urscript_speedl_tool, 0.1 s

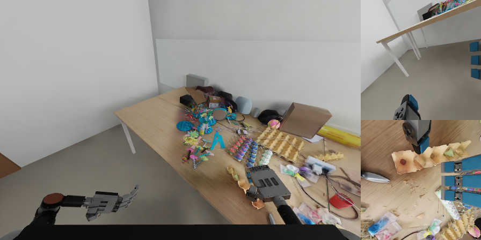R 381 651 284, 25 97 0, -53 13 -84, 46, tips -99 -61 139, -105 -120 139, -80 -138 137, -53 -154 133. L -432 822 333, -28 37 88, 96 5 28, 144, tips -104 36 147, -157 205 127, -127 221 126, -95 235 127. Base. Camera 729, 0 58 81, 100 0 0

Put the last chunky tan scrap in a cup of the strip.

speedl(in_tool([0.028, -0.034, 0.007, -0.03, -0.04, -0.01]), a=5) # right
rq_move(168) # right
set_thumb([0.000, 0.000, 0.000]) # right
set_index([0.000, 0.000, 0.000]) # right
set_middle([0.000, 0.000, 0.000]) # right
set_ring([0.000, 0.000, 0.000]) # right
speedl(in_tool([0.000, 0.000, 0.000, 0.00, 0.00, 0.00]), a=5) # left
rq_move(1) # left
set_thumb([0.000, 0.000, 0.000]) # left
set_index([0.000, 0.000, 0.000]) # left
set_middle([0.000, 0.000, 0.000]) # left
set_ring([0.000, 0.000, 0.000]) # left
set_base([0.000, 0.000, 0.01])
